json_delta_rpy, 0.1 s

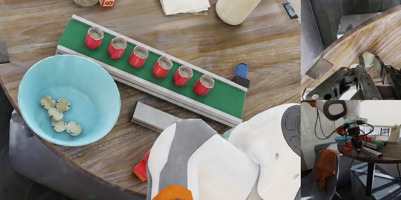R 478 -359 17, 13 -9 -99, 57 82 0, 24. Camera 298 0 711, 40 -34 -85, -14 -94 31

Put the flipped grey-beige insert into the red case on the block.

{"arm": {"position": {"x": 0.1, "y": 0.0, "z": 3.2}, "grip": 0.00}}
